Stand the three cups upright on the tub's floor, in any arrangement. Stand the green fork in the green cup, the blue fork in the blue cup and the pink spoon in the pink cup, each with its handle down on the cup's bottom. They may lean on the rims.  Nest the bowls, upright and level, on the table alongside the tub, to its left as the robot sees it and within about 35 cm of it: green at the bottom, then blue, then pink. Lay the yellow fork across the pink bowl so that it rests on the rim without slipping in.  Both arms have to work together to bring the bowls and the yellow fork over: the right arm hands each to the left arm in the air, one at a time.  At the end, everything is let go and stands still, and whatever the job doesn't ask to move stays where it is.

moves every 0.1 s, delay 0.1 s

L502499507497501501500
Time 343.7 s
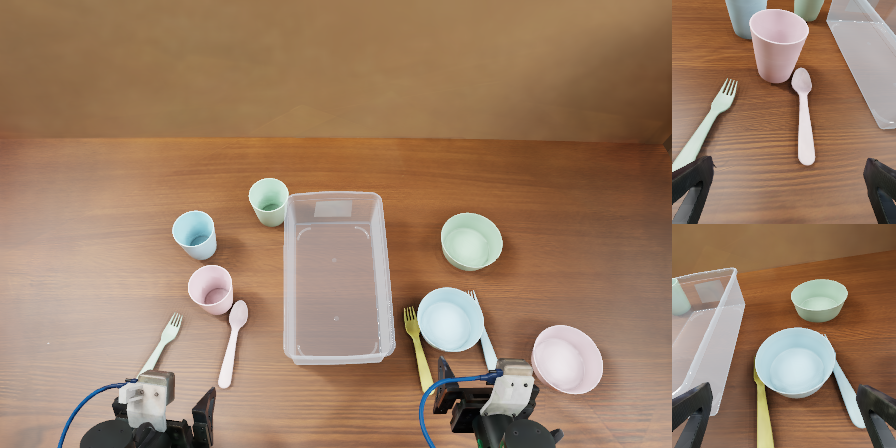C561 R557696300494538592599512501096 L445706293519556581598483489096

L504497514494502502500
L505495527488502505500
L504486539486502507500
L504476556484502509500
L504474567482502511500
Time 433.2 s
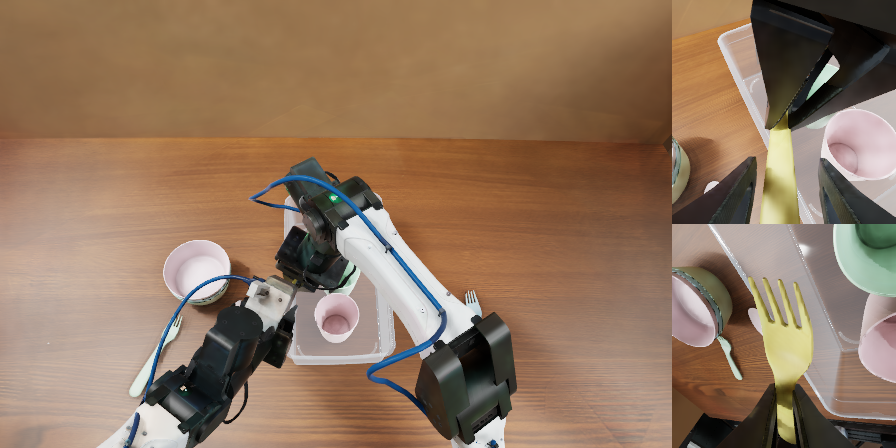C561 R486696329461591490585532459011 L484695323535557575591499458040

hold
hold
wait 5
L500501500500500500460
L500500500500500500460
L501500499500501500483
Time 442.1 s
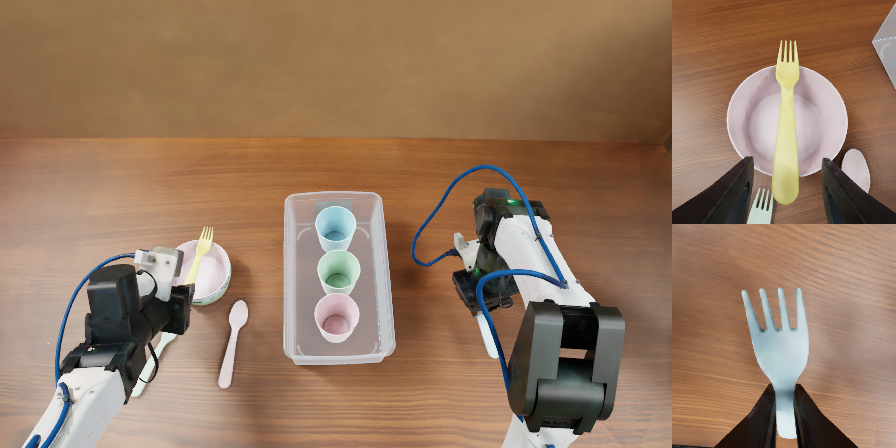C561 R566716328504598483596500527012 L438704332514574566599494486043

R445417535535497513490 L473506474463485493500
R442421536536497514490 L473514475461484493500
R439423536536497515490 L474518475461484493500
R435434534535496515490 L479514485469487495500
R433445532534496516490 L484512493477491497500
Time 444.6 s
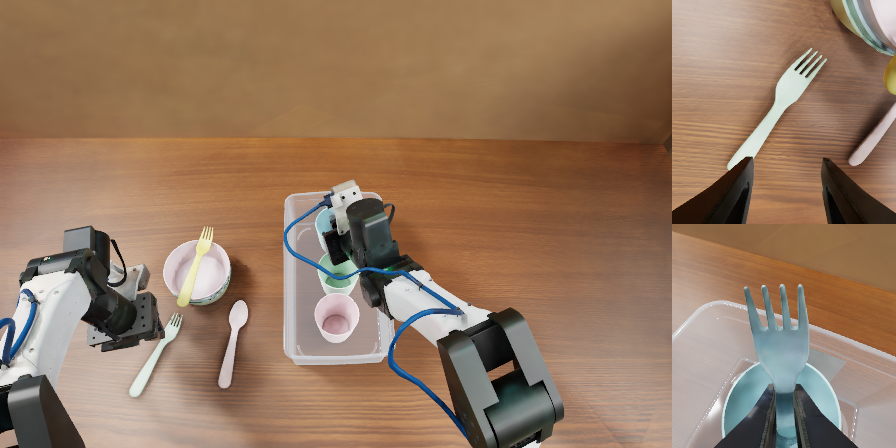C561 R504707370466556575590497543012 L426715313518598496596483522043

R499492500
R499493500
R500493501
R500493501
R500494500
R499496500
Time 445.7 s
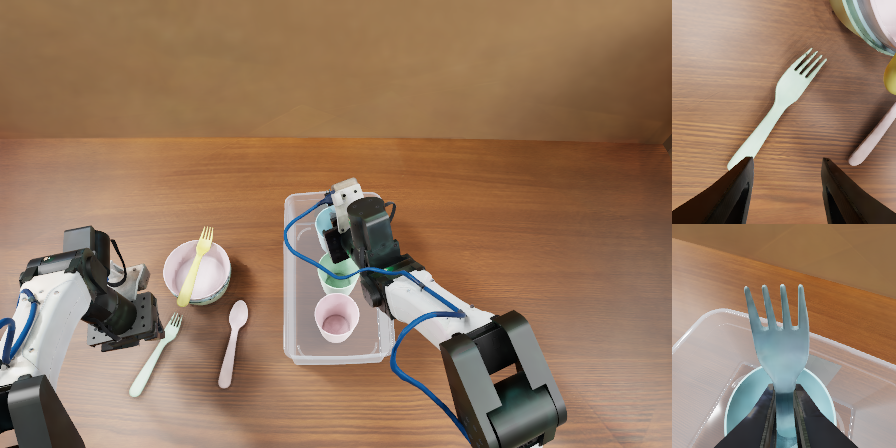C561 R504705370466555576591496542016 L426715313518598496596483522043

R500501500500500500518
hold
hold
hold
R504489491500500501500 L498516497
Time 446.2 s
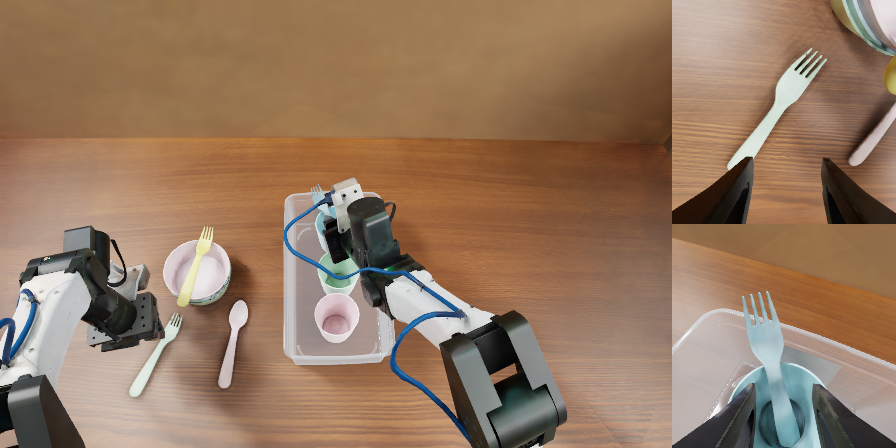C561 R504705370466555576591496542038 L426715313518598496596483522043

R508478482502500501500 L496532494500499500500
R524471467501503501500 L498543490
R537471457500506501500 L502545486496500499500
R550480448497509500500 L504536489497501499500
R556487445496512499500 L505529490497501499500
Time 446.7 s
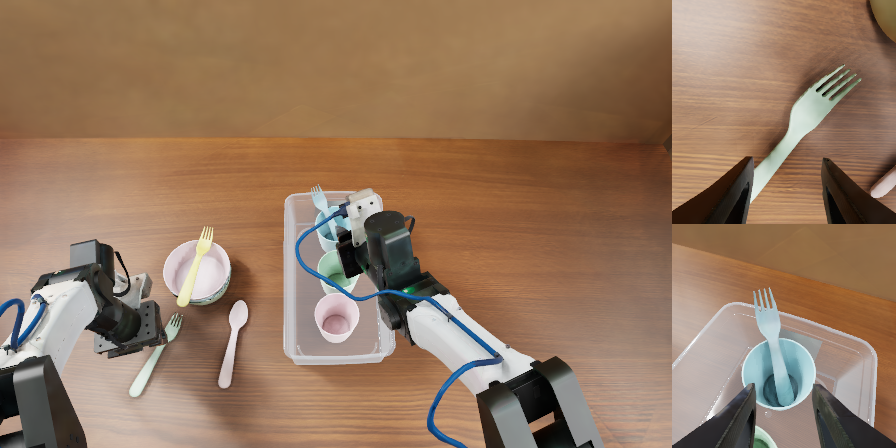C561 R511695357468554578592497540038 L425726314518598498596483524043

R558491443495513499500 L505519491497501499500
R557492443495514499500 L504512491497501499500
R557492444496514499500 L504508492
R556492444496514499500 L504507492
R555492445496513499500 L504507492
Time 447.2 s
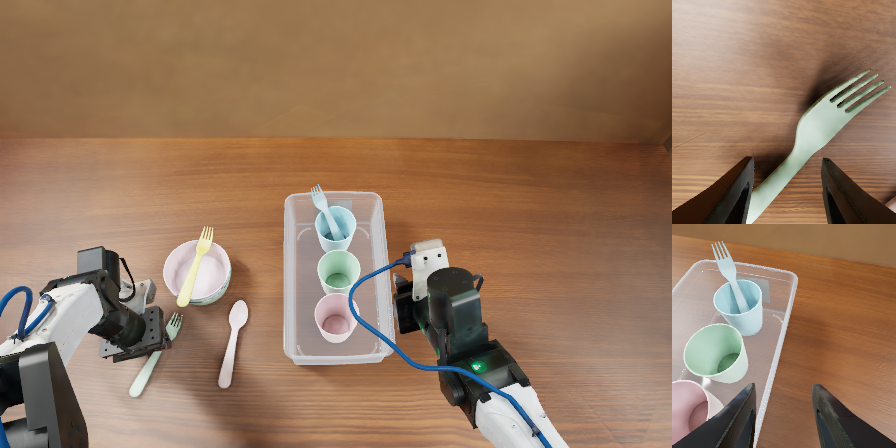C561 R535689331481560578597498525038 L425730313518598497596483524043

R554492446496513499500 L504507492
R541497457495509499500 L503505494
R527503467495504499500 L503505495
R511507483495500499500 L503505495
R501508494496497499500 L503505495
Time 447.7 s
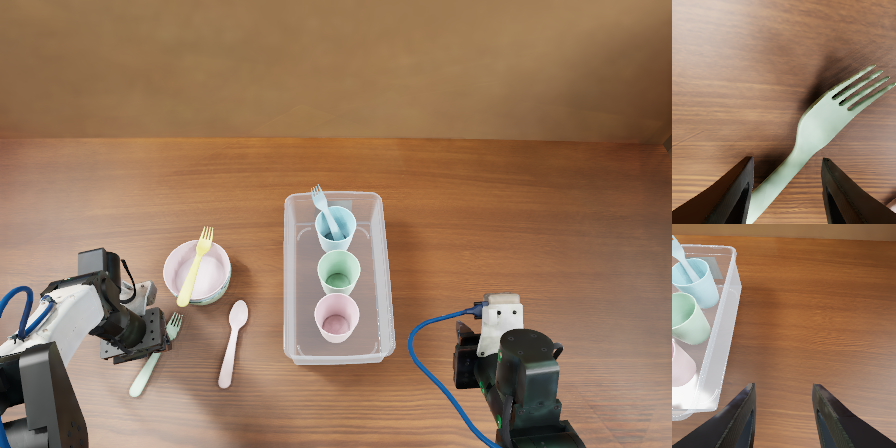C561 R555684310496562578600498507038 L425731312518598497596483524043

R497509499496497499500 L503505495
R498509499496497499500 L503505495
R499509499496498499500 L503505495
R499509499496498499500 L503505494
R499508500497498500500 L503505494
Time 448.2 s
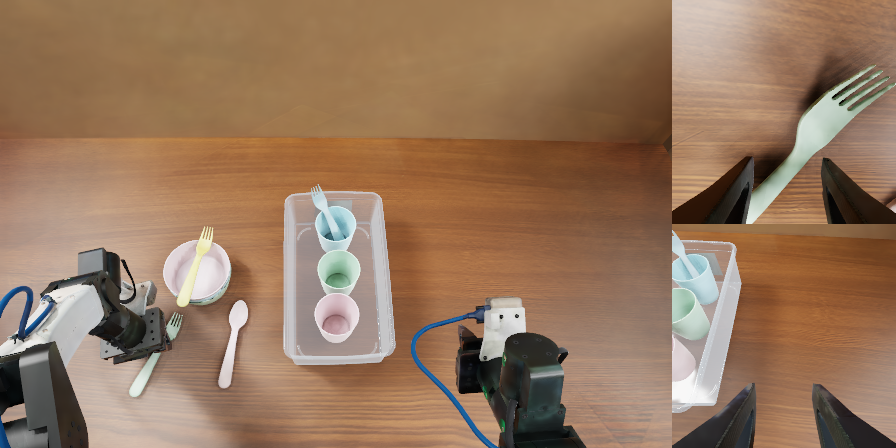C561 R555684310496563577600497508038 L425731312518598497596483524043

R499506500 L503505495
R499504499 L503505495
L503505494
L503505495
L503505495
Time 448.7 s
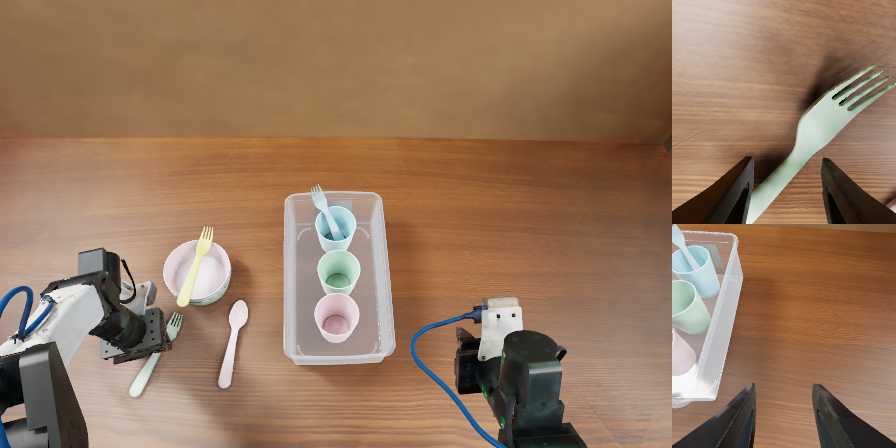C561 R555686309494565576599497510038 L425731312518598497596483524043

L503505495
L503505495
L503505495499501500460
L503505495499501500460
L502504495499501501480
L500504495498501501490
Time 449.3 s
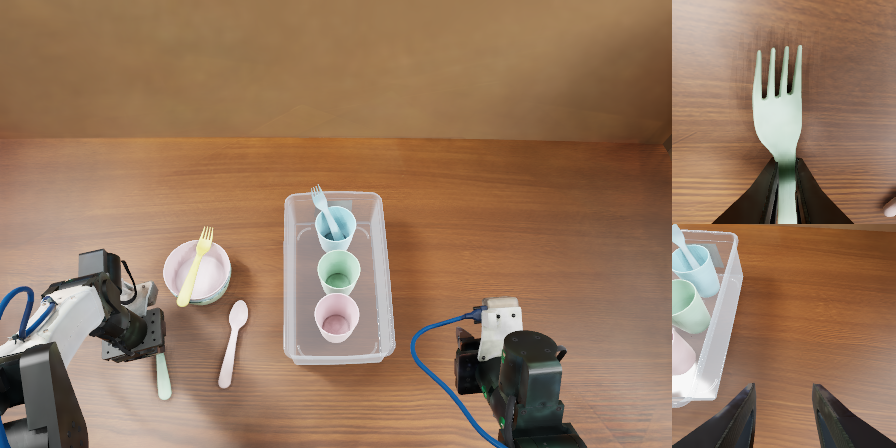C561 R555686309494565576599497510038 L426731312519598497595482524011

L500504495498501501490
L499503495499501501490
L500503495
L500503495
L500503495
L500503495
L500503495
L500503495
L500503495
L500503495
L499487500501502502490
L497470505504502502490
L505447510509503503490
L512426521517505503490
L522413528525506503490
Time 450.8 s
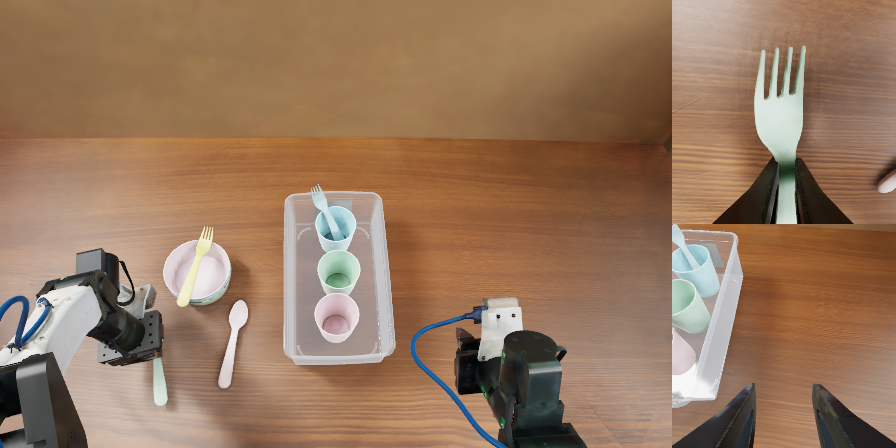C561 R555686309494565576599497510038 L426725310518598495596483523011

L528411526528506502490
L537415524530506500490
L543417525531505499490
L553426526532505498490
L559433529532505498490
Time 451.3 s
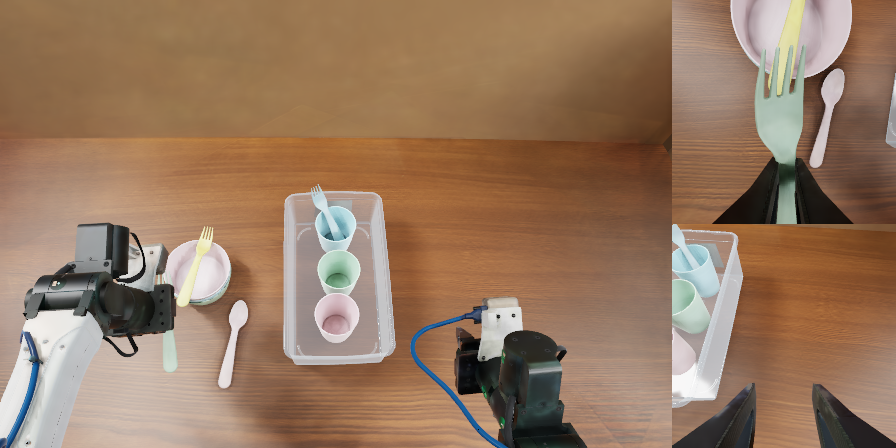C561 R555686309494565576599497510038 L440694319515595527598483505011

L564452529529504499490
L565468528527502499490
L566483528524500500490
L563497525521499501490
L562504528520499502490
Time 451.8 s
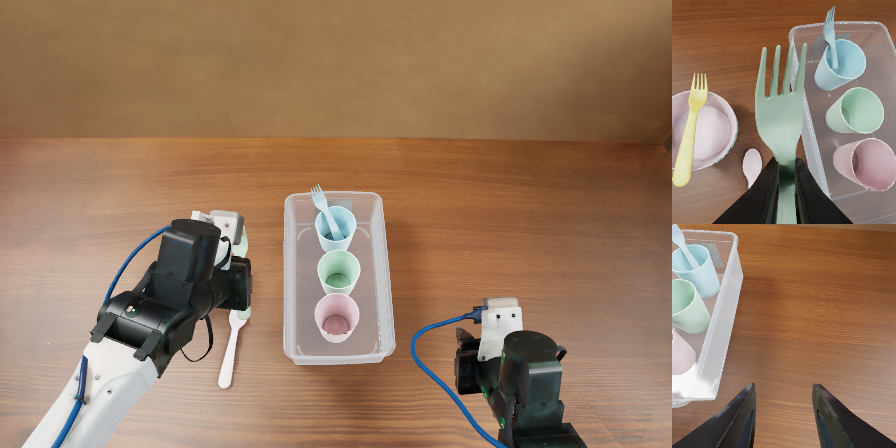C561 R555686309494565576599497510038 L471679333523575562597482485011

L560508528520499503490
L560509528520500504490
L560510528521500504490
L546527522517499505490
L532541516513499505490
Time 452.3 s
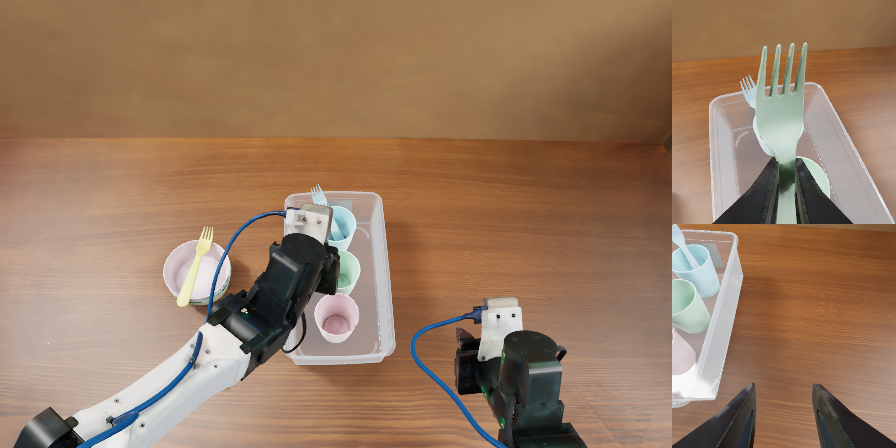C561 R555686309494565576599497510038 L502683347527551581596487476011

L513549507506499506490
L503550501502499506490
L497536500501499504490
L494525502
L496511502
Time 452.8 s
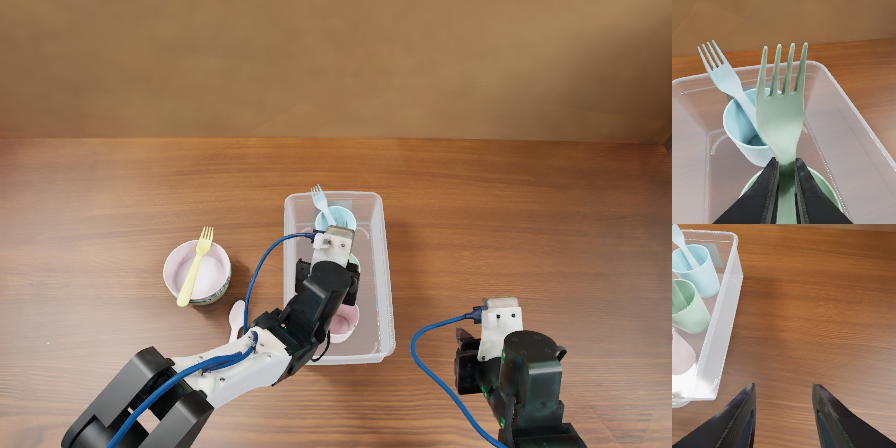C561 R555686309494565576599497510038 L506702350524546585597492477011

L499503501
L499498502
L499497502
L499497502
L499498502
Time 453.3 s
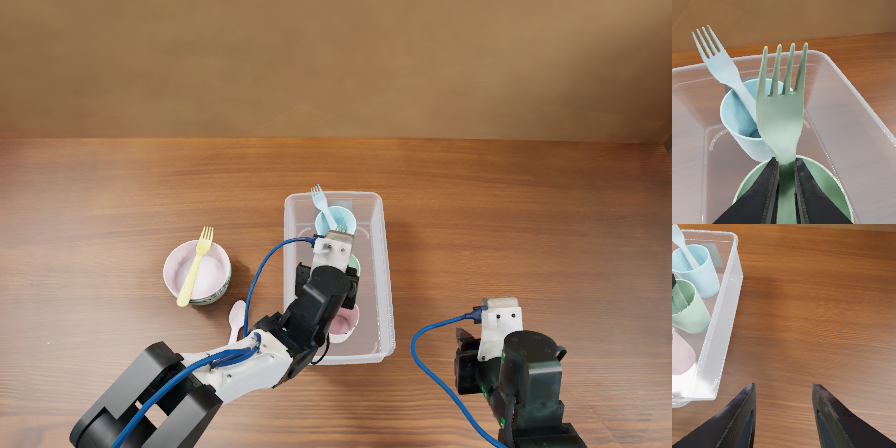C561 R555686309494565576599497510038 L506704350524546586597493476011

L499498501
L500498501
hold
hold
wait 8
L501499500500500500524
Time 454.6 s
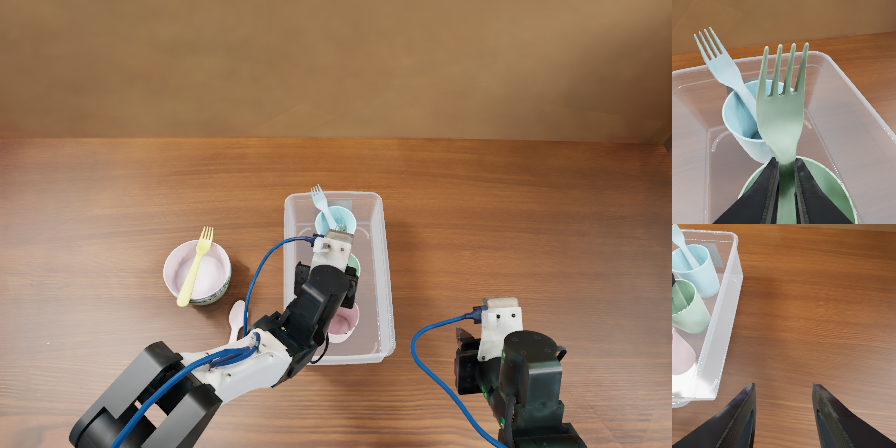C561 R555686309494565576599497510038 L506704350524546586597494476011

L501499500500499500524
L501499500500500500517
hold
hold
hold
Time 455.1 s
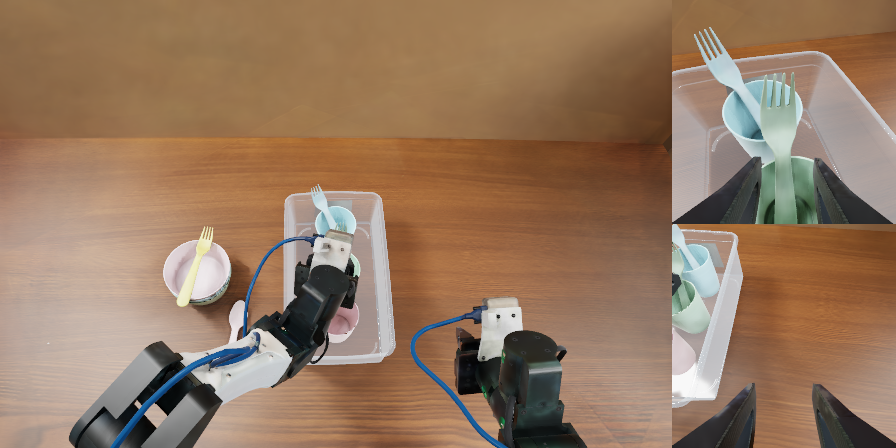C561 R555686309494565576599497510038 L506704350524546586597494476033

L499490489501500499500
L498481478
L479476467494498501500
L465471462488496503500
L456469470482494504500
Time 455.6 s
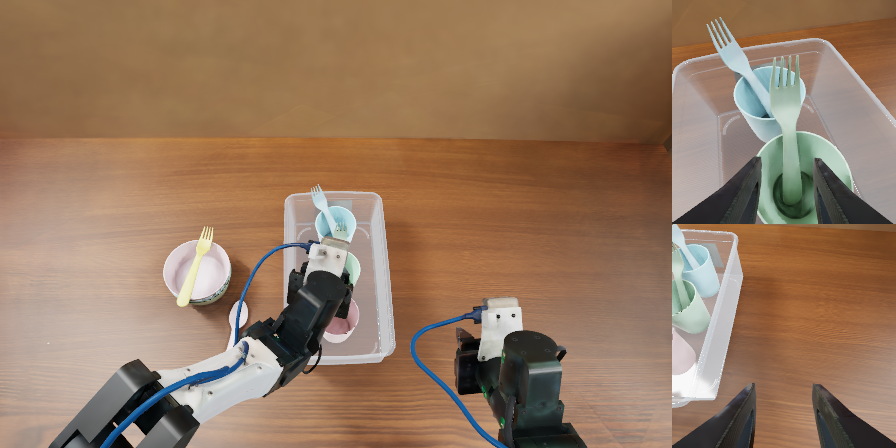C561 R555686309494565576599497510038 L502702343522553582597497476033

L455470479478494504500
L455479486472493506500
L458484486468494506500
L459495482464495508500
L459508482461495509500
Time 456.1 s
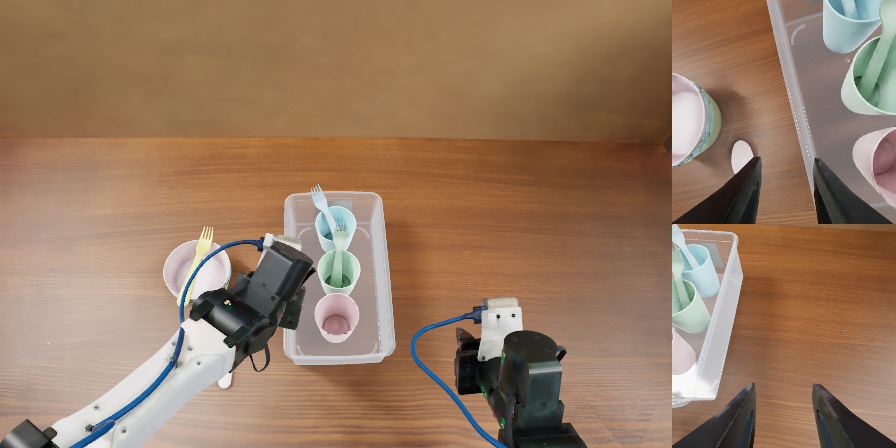C561 R555686309494565576599497510038 L477698329500587549598509485033

L462528480458496511500
L463539479456497512500
L475539484464499510500
L485534490473500507500
L496519497486501503500
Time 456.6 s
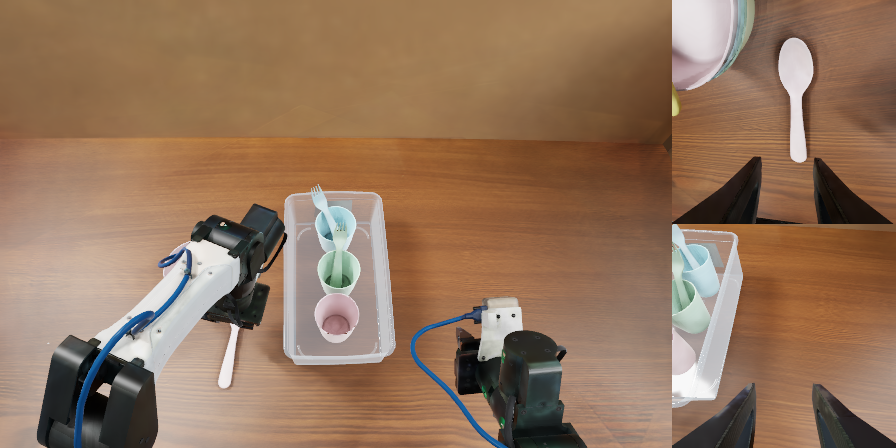C561 R555686309494565576599497510038 L459711318478597489597520484033

L500507501495501500500
L501500503
L500499502
L500499502
L500499502
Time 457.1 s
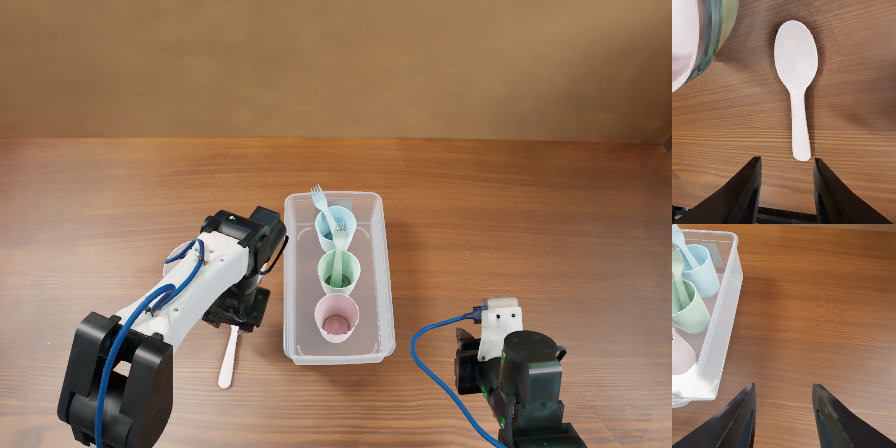C561 R555686309494565576599497510038 L458715318476595482596520482033

hold
hold
hold
hold
L497517499
L494534497499499500500
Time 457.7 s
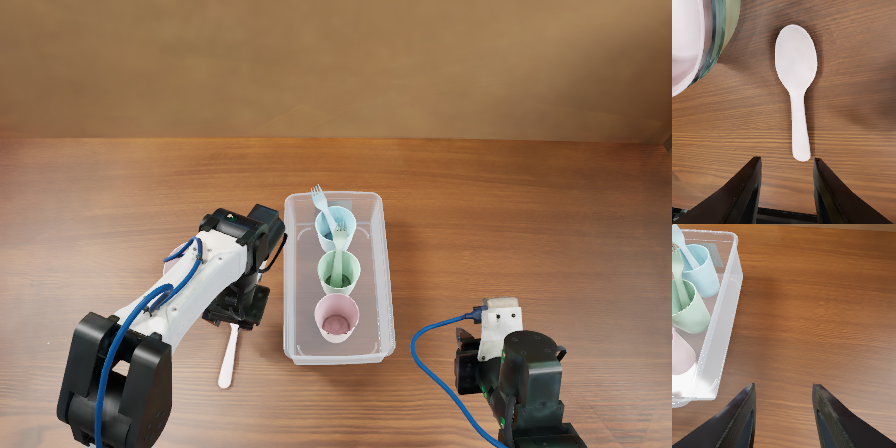C561 R555686309494565576599497510038 L459714318477596482596520482033

L493544494497499501500
L493546488495499502500
L497537489496500502500
L499529489497501501500
L499519491497501501500
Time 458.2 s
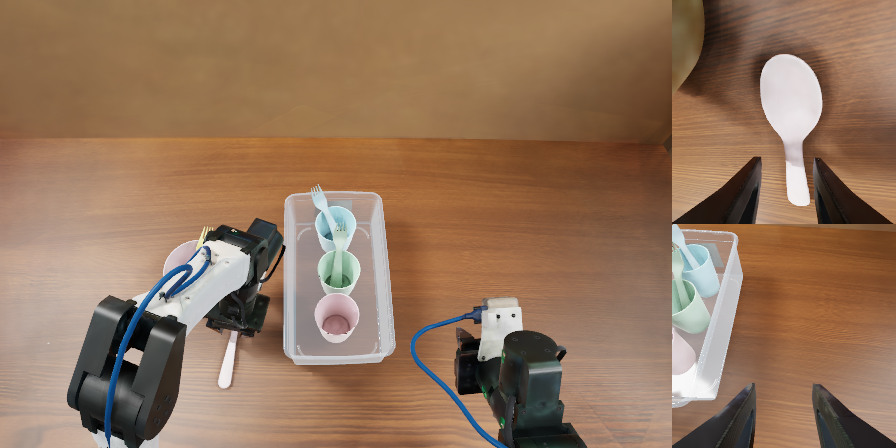C561 R555686309494565576599497510038 L457728319478596482597519483033

L499512490497501501500
L499508491
L499507492
L499507492
L499507492
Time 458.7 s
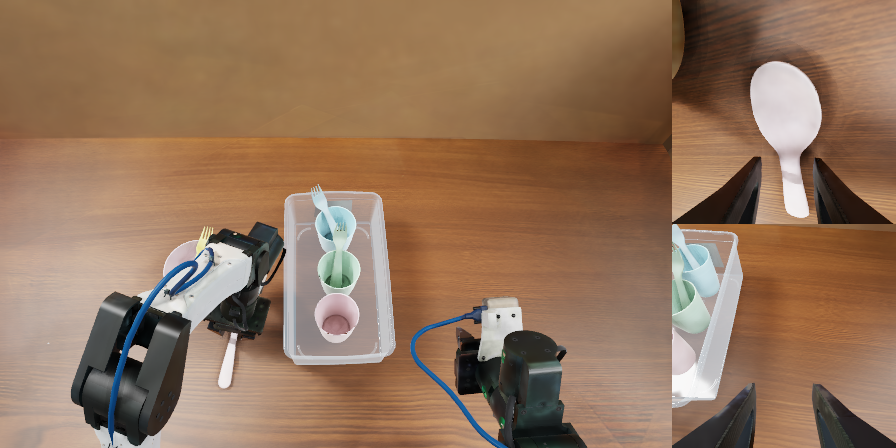C561 R555686309494565576599497510038 L457730319478596481597519483033

L500506493
L500504496
L500502498
hold
hold
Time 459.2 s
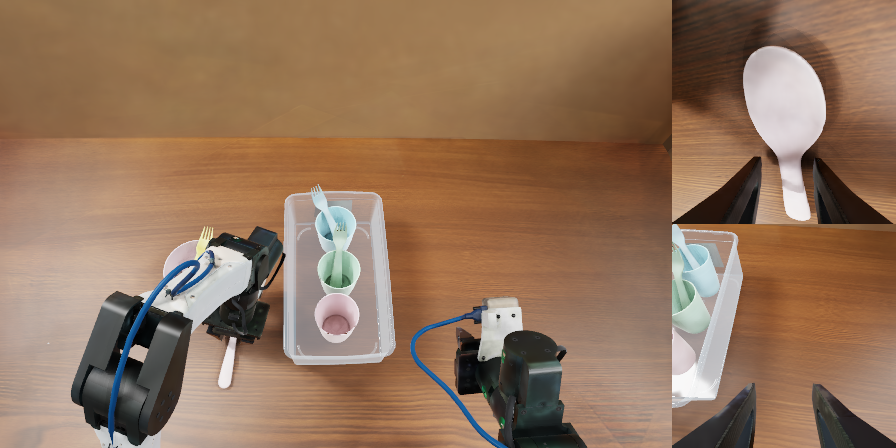C561 R555686309494565576599497510038 L457732317477595480596520482033

L500502499500500500467
L500503499500500501467
L500502499500500501489
L500502499500500501490
L502483504502500500490
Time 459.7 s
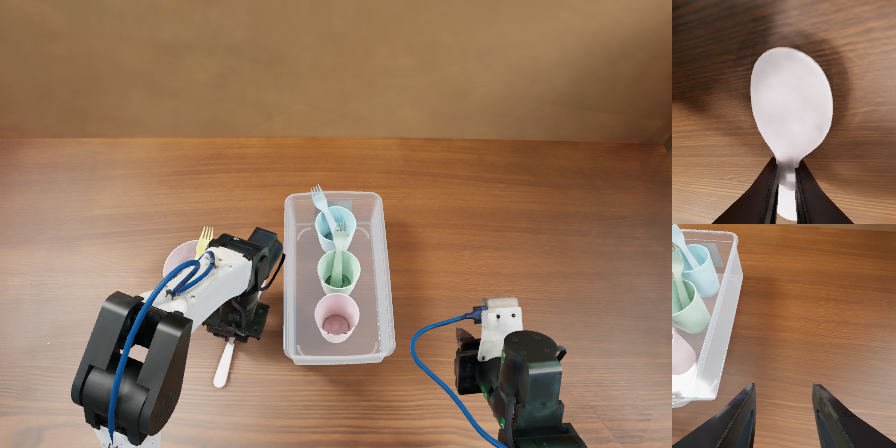C561 R555686309494565576599497510038 L457732317477595480596519482011

L504465509505500499490
L516442511512505494490
L529422517522510488490
L540410515530517482490
L543410511533521479490
L545415507534524477490
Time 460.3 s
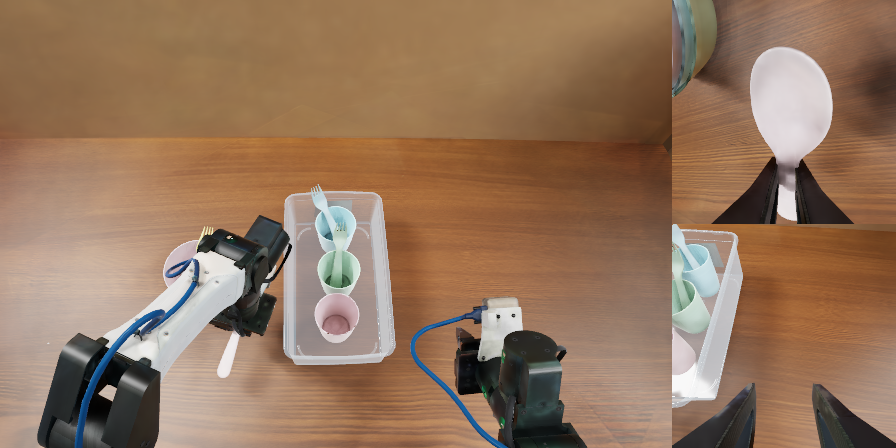C561 R555686309494565576599497510038 L465712319486599500596514474011

L546420503533525477490
L554432502533527477490
L561440502535528477490
L569464499532527479490
L573483498530526481490
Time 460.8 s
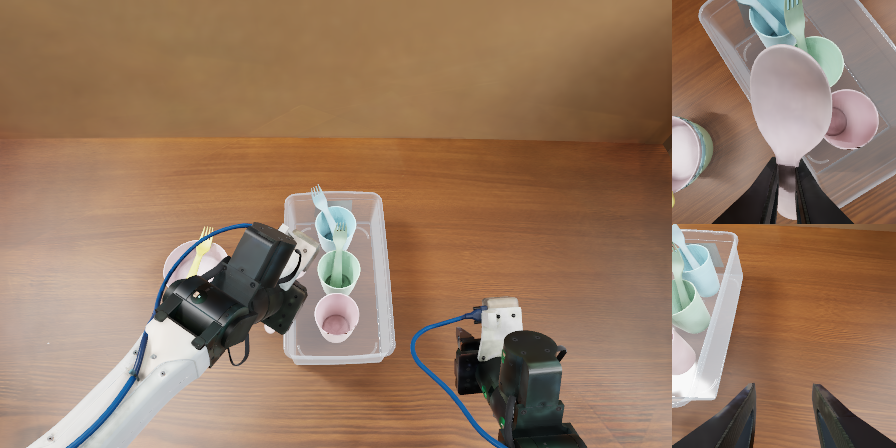C561 R555686309494565576599497510038 L489683325527583549585503448011

L558518495521521486490
L541544493514516492490
L520557493506510498490
L509558492501506502490
L501539496
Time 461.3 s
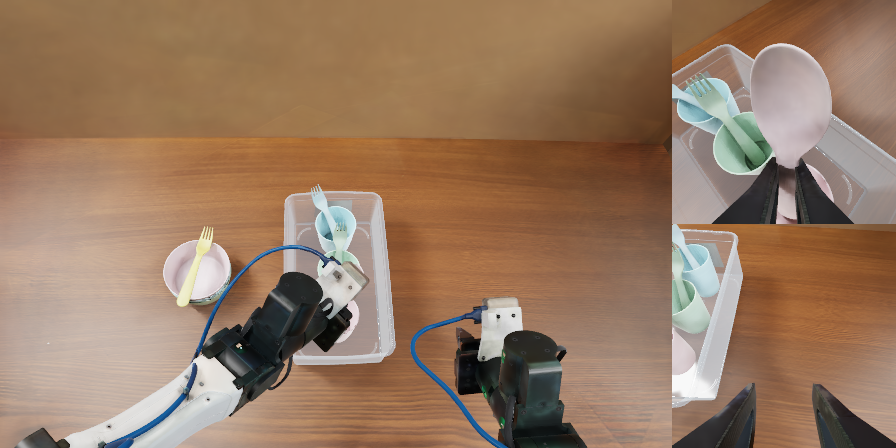C561 R555686309494565576599497510038 L509694326553559561572506431011

L498524501500501500490
L499509502
hold
L501494502
L501493503
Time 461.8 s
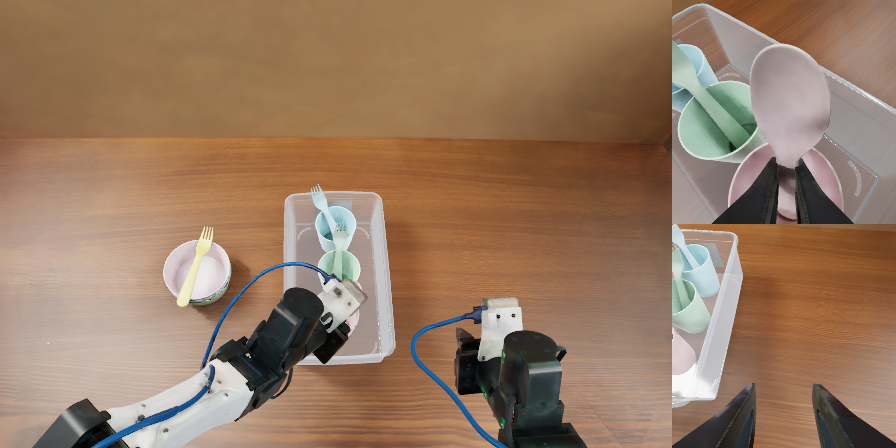C561 R555686309494565576599497510038 L509705325553561559571507430011

L501493503
L500493503
L500493503
L500494503
L501494502
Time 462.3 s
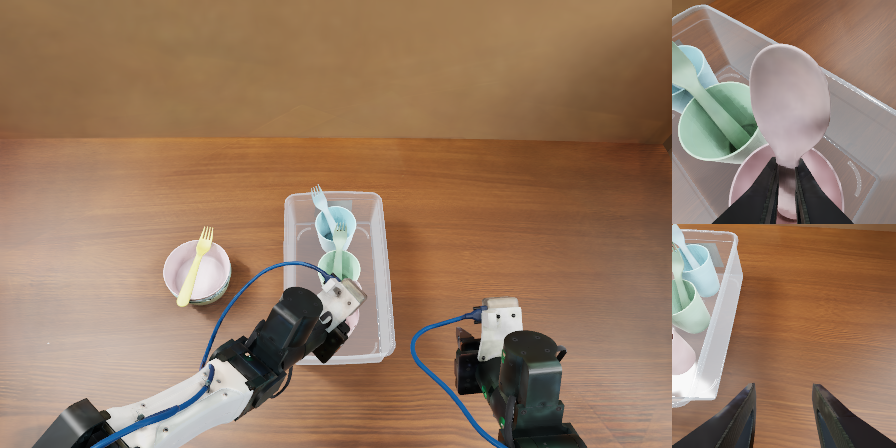C561 R555686309494565576599497510038 L509705325553561559571506430011

L501494502
L501494502
L501494502
L501494502
L501494501
L501494501
L501495501
L501497501
L501498501
L501498501
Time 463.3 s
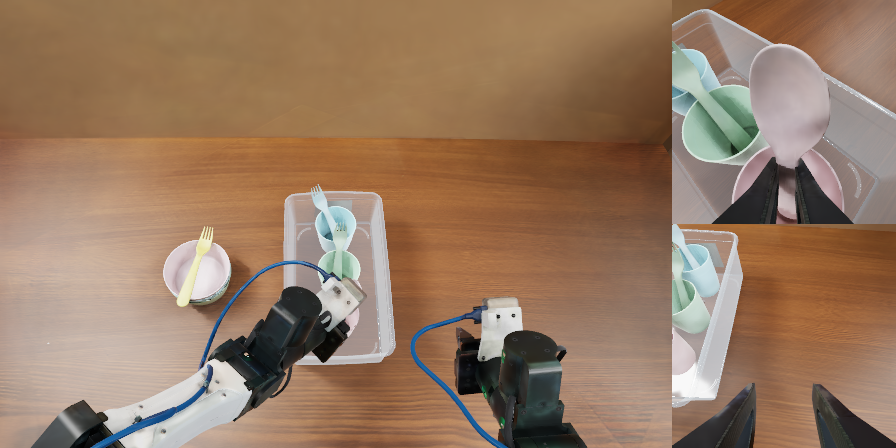C561 R555686309494565576599497510038 L509704325553560559571506430011

L501498501
hold
hold
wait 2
L500500500500500500528
L500500500500500500528
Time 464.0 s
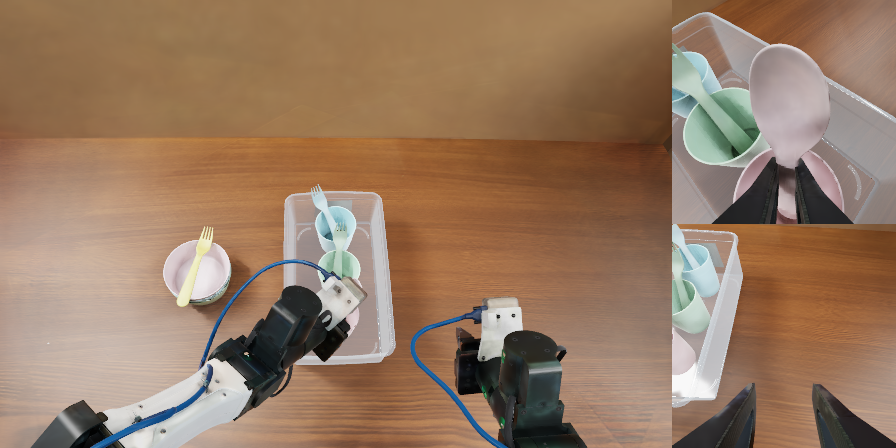C561 R555686309494565576599497510038 L509704326554560559571507430015

L500500500500500500519
hold
hold
hold
L494491494501500499500
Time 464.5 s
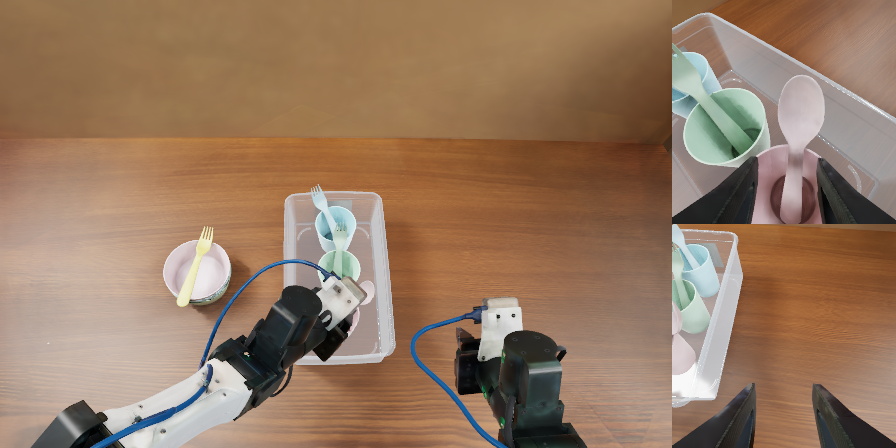C561 R555686309494565576599497510038 L509704326554560559571507430038

L487481488502499499500
L470474480501496499500
L455478473498492501500
L442485472494486502500
L438485474493482501500
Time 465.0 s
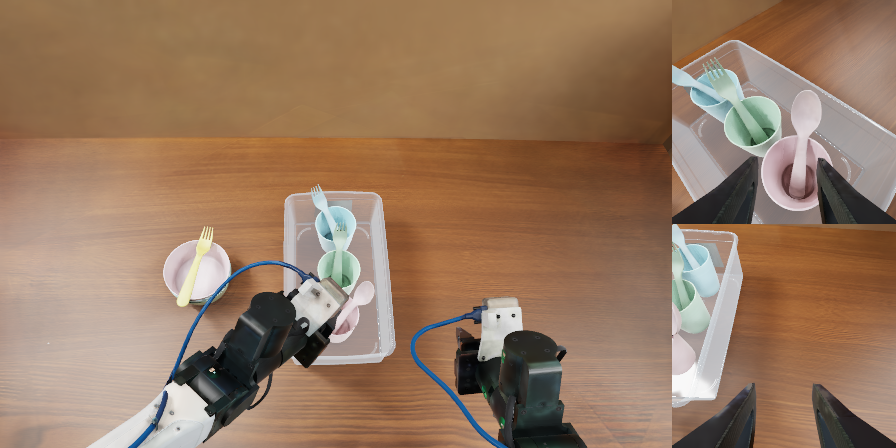C561 R555686309494565576599497510038 L501689320554556563573507432038

L448495479493482501500
L461505484492485502500
L476518490492490504500
L486522496493493504500
L491520498495495503500
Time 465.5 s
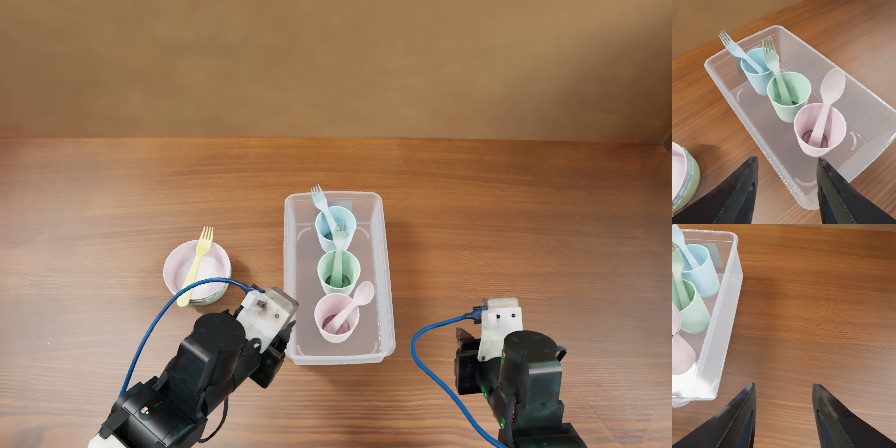C561 R555686309494565576599497510038 L485681313544558568583503444038

L492520498495496503500
L493520497495497503500
L493520497495497504500
L494518497495498503500
L496513499497498502500
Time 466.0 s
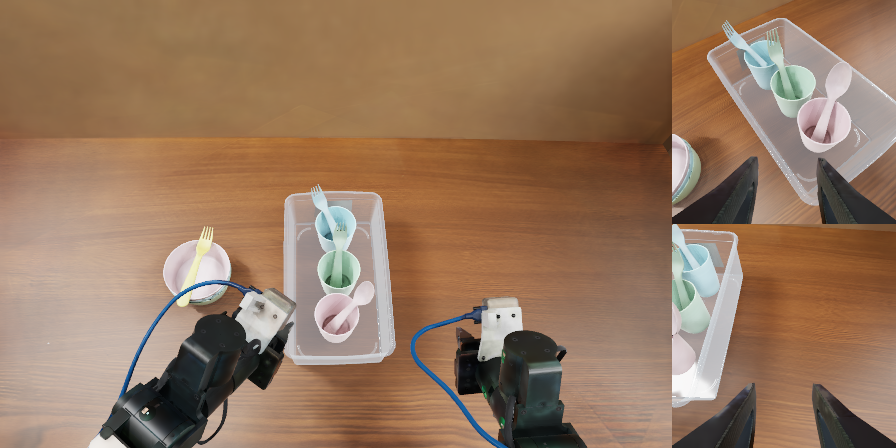C561 R555686309494565576599497510038 L484683313542560568584503446038

L498509500
L499505500
hold
hold
hold
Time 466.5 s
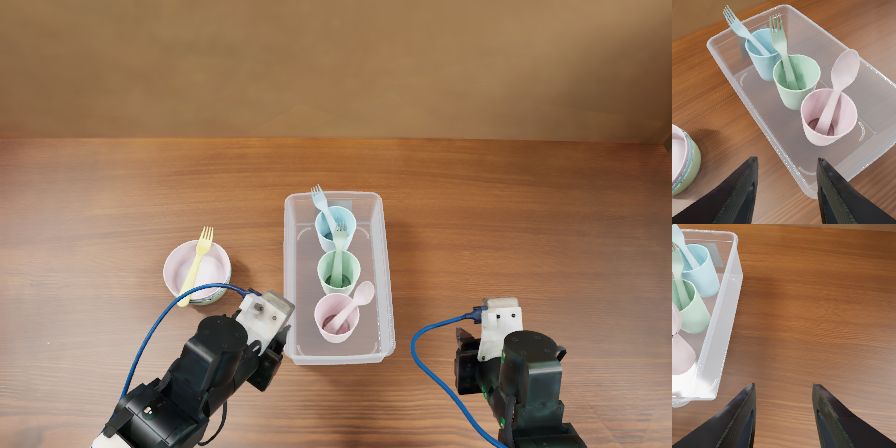C561 R555686309494565576599497510038 L483686312540562568585503447038

hold
hold
hold
hold
hold
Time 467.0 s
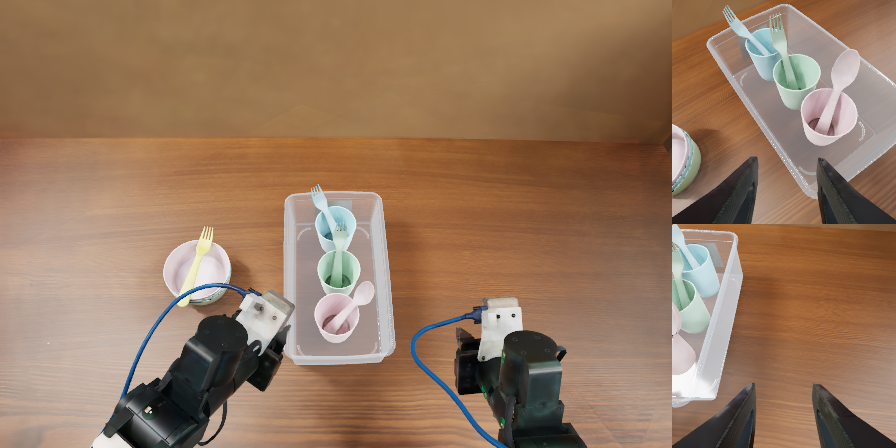C561 R555686309494565576599497510038 L483686312540562568585503447038

hold
hold
hold
hold
hold
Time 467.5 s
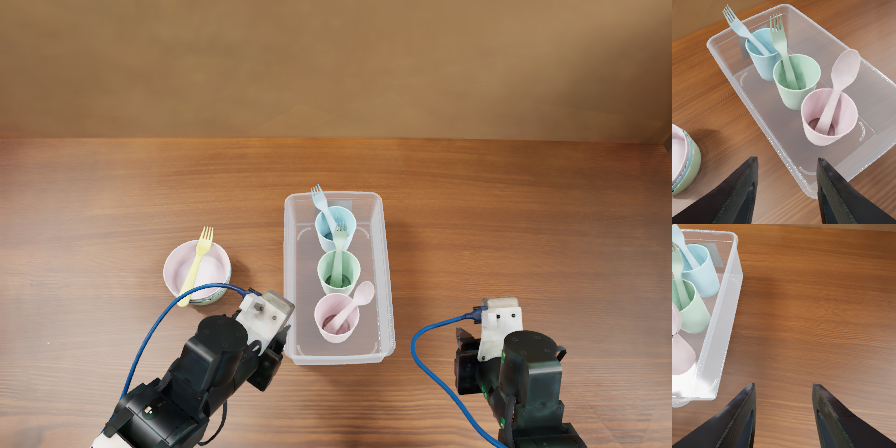C561 R555686309494565576599497510038 L483686312540562568585503447038

done
